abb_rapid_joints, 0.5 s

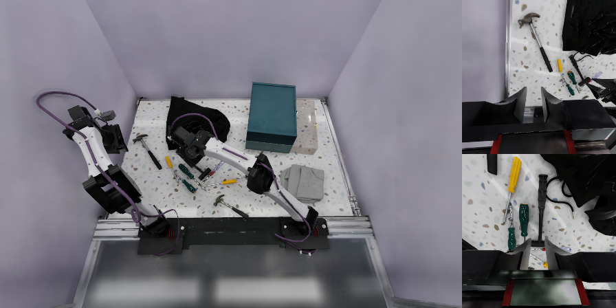R joints 60 147 146 -63 4 8, 285 183 84, 28 35 -90, 78 -62 0, 33. L joints 36 92 89 -67 16 20, 289 469 195, 43 -3 -90, 19 -97 12, 30. Camera -173 12 964, 49 0 -87, -1 -100 0
T_ROB_R: MoveAbsJ [60.2,147.5,146.4,-62.6,4.1,7.9], vmax, fine, tool0;
T_ROB_R: g_MoveTo 32.6;
T_ROB_L: MoveAbsJ [35.7,91.9,89.3,-66.7,16.2,20.4], vmax, fine, tool0;
T_ROB_L: g_MoveTo 30.4;

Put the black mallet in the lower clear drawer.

T_ROB_R: MoveAbsJ [59.8,147.0,138.1,-54.4,4.3,8.5], vmax, fine, tool0;
T_ROB_R: g_MoveTo 31.5;
